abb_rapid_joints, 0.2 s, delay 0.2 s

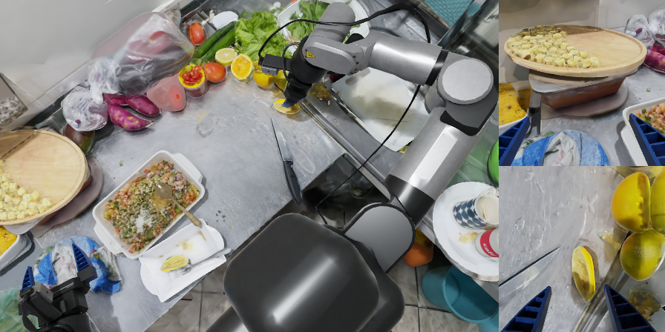R joints -94 -102 90 -99 70 -69 78, 378 -397 106, 18 10 -98, 48 -88 0, 52. L joints -2 17 38 -136 -123 -70 -67, 434 321 163, 93 -24 -28, -25 -97 1, 102. Camera 123 -4 959, 20 -19 -96, -69 -73 0
T_ROB_R: MoveAbsJ [-94.0,-101.7,90.0,-99.0,70.3,-68.7,77.6], vmax, fine, tool0;
T_ROB_R: g_MoveTo 52.0;
T_ROB_L: MoveAbsJ [-2.0,17.3,37.8,-135.6,-123.2,-70.5,-66.9], vmax, fine, tool0;
T_ROB_L: g_MoveTo 102.2;

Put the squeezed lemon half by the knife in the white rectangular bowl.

T_ROB_R: MoveAbsJ [-92.2,-100.9,91.2,-97.8,70.4,-66.1,76.7], vmax, fine, tool0;
T_ROB_R: g_MoveTo 52.2;
